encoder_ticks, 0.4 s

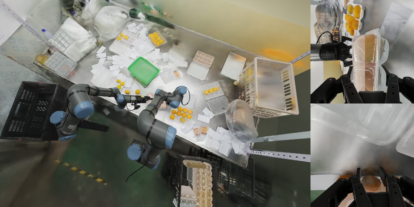R joints -93 -119 -102 -60 108 57, 552 -439 18, -15 31 -94, -89 -46 -1, 43. L joints -127 -138 -101 32 67 100, 483 -297 87, 42 -80 -43, -20 38 -90, 62. Camera 147 -480 1223, 27 11 -96, 38 -92 0
990,699,892,1366,3271,2699,43,605,481,894,2408,2812,3190,62

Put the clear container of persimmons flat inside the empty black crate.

984,708,912,1335,3270,2692,44,608,509,886,2387,2804,3193,44
